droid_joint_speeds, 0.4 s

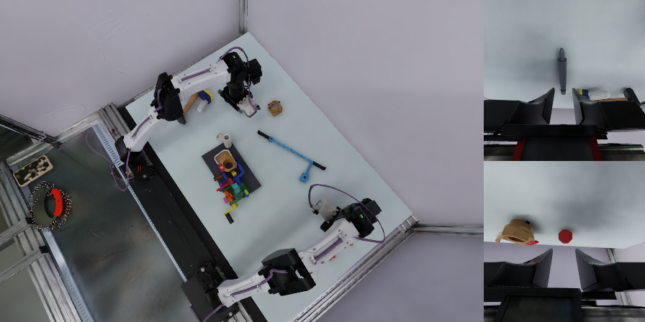R joints -7 142 127 -70 13 -107, 497 -429 60, 5 -25 -97, 98 18 1, 51. L joints -7 148 141 -84 -1 76, 485 284 58, 0 0 -100, -99 -13 0, 39. Camera 217 -169 955, 15 21 -97, 81 -59 0

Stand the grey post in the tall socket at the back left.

[0.00, 0.00, -0.02, 0.02, 0.01, 0.00, 0.39, 0.01, -0.02, -0.04, 0.02, 0.00, 0.01, 0.55]
